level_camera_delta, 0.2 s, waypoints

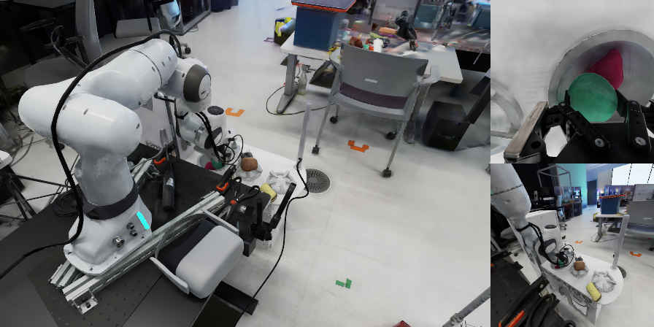R -135 984 1091, -5 98 17, -86 -13 49, 62. Camera 984, 0 67 74, 100 0 0

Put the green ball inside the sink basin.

R493507499499497499460
